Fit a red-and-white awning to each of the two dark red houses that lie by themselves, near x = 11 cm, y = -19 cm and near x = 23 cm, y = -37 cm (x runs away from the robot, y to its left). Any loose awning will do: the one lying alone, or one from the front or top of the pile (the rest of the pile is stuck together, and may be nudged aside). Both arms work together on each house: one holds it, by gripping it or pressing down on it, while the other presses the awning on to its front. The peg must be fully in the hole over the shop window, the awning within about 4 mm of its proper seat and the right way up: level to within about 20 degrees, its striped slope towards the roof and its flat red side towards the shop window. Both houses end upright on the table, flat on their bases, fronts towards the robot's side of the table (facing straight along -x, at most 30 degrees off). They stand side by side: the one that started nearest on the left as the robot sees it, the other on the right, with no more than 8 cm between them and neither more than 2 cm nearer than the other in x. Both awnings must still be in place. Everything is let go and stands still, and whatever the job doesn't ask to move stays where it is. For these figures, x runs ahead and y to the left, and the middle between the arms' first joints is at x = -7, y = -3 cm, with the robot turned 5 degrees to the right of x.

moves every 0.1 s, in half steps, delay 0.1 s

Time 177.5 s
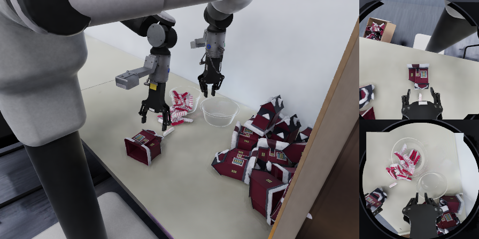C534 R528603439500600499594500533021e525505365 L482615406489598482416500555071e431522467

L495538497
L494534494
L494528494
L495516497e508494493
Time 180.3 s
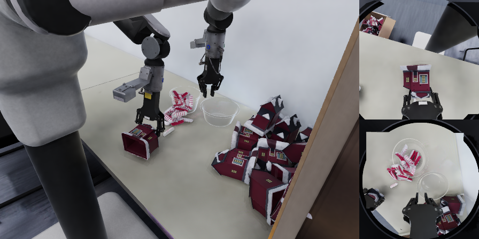C534 R528603439501600500594499533021e525504365 L476620407491598482410499543060e427521470

R449516466499490503500 L448496542498472501490
R447518466499482503500 L441498546498474501490
R466512479501486502500 L460500532500482500490
R468510479501488502500e496476499 L460500532500484500490
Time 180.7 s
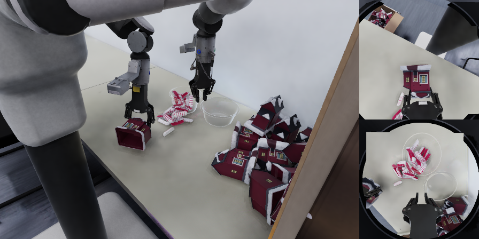C534 R519606433501600500591499541021e526503362 L466620415494598481404500527060e415519478

R465512475501484502500e494470502 L454498540500480500490
R469508476498486501500 L456500541501482502490
R468510479498486501500 L458498541500482500490
R462512474498482501500 L452498547500478500490
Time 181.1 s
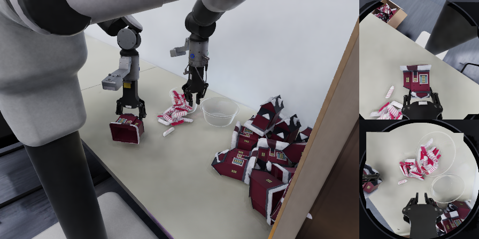C534 R513608430501600500587499550021e526500362 L459620422497598480401500515060e404518482

R467512475498486501500 L458500541500480500490
R467514477500486500500 L461500542500480500490
R460518473501482502500 L454498548500476500490
R466514477499488503500 L466498538500482500490
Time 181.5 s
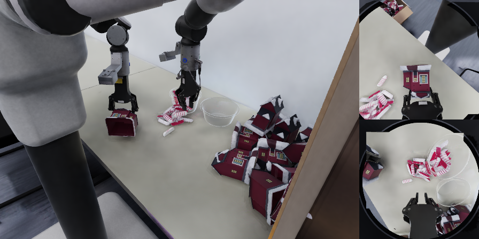C534 R506610426501600500580499560021e526500362 L450620431500598480400500500060e391517485

R470520478499488503500e496496508 L469498533500480500490e438504503
R466530477499482503500e497502509 L468498539500476500490e429506500
R472524477496486501500 L475500527498482501490
R475526481496488501500 L485508518500484500490
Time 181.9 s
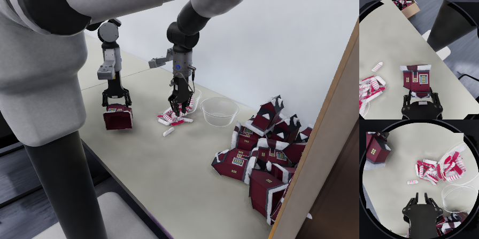C534 R502614423501600500573499568021e526500362 L444620438502598480401499486060e379517485

R476530483499488503500 L488514514500482500490
R471532482499488503500 L484516516500482500490
R481520487499494503500 L490510509500490500490
R484518488499494503500 L494510502
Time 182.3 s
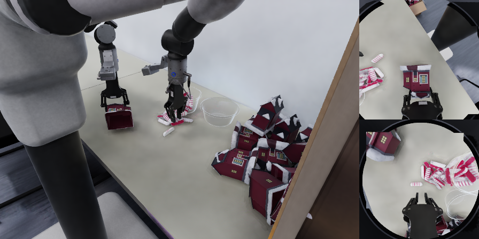C534 R498618421501600501568499573021e525502364 L442623441505598481403500477060e375519485

R486518488498492501500e504520499 L498510501
R483520486496494501500e504524499 L496510501
R481516487497496505500 L498508501
R486514490 L498508501
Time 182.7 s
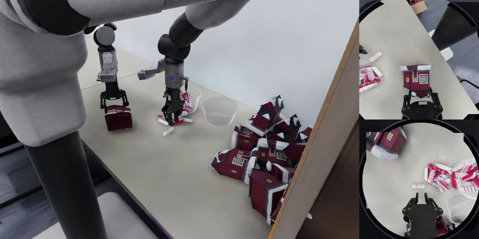C534 R496621420501600500564499577021e526505364 L442624441505598481403500476060e375519485

R488514489499496503500 L499508503
R488516489498494501500 L499508503
R488512489 L500506500
R491508492e503512497
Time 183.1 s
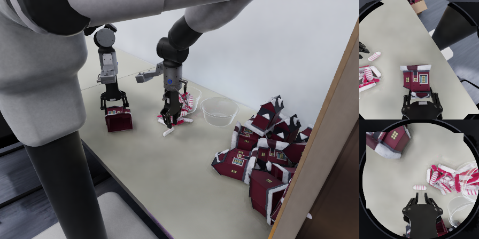C534 R495623419502600500562499579021e526506364 L442626441505598481403500476060e375520485

R494504494e503510495
R493504492
R496502493
R496502493
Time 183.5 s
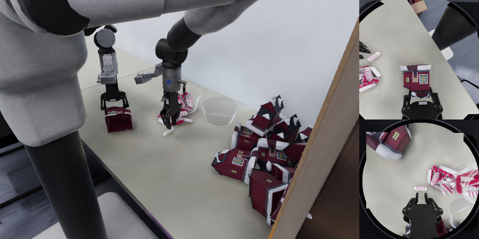C534 R495624419501600500562499579021e526507364 L442626441504598480403500476060e375520485

R497502497
hold
hold
hold
R496504501 L500500500500500500514
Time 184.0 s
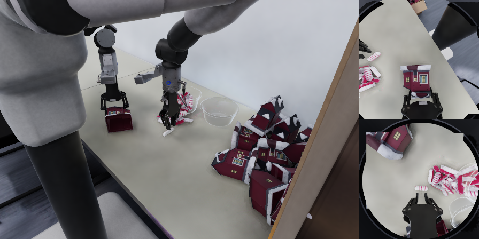C534 R495624419501600500562500579021e526508364 L442626441504598480403500476060e375520485

R495508506500502500500 L500500500500500500511
R494510508 L500500500500500500509
R493508511500504500500
R494506508
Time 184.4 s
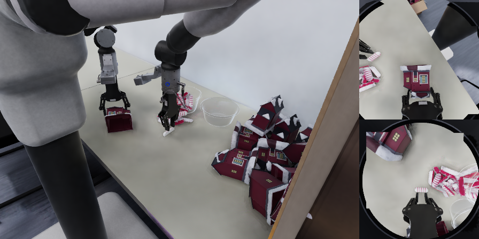C534 R493625419501600500563500578021e525509365 L442626441504598480403500476070e375520485

R498506507
R501508504
R501508504
R501508502
